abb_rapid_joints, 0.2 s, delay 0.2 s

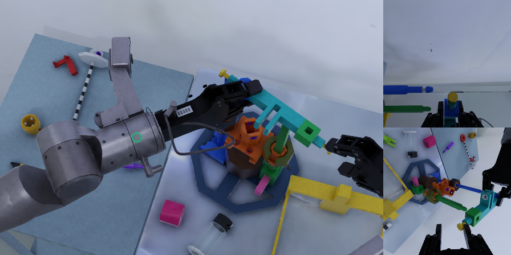R joints 131 67 -124 -109 12 -28 42, 436 -135 284, 34 64 -69, 29 63 72, 36. L joints -28 38 33 -118 -142 3 26, 491 2 291, 65 -76 -3, 3 -2 100, 21. Camera 104 -29 1031, 39 12 -91, 29 -96 0
T_ROB_R: MoveAbsJ [130.7,66.9,-124.0,-108.9,12.1,-28.2,42.1], vmax, fine, tool0;
T_ROB_R: g_MoveTo 36.0;
T_ROB_L: MoveAbsJ [-28.4,38.4,33.2,-118.1,-142.4,2.9,26.4], vmax, fine, tool0;
T_ROB_L: g_MoveTo 20.8;

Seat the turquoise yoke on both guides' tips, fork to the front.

T_ROB_R: MoveAbsJ [133.2,69.0,-123.3,-108.5,14.0,-30.5,45.2], vmax, fine, tool0;
T_ROB_L: MoveAbsJ [-25.6,34.8,27.9,-118.6,-140.5,5.6,30.4], vmax, fine, tool0;
T_ROB_L: g_MoveTo 0.0;
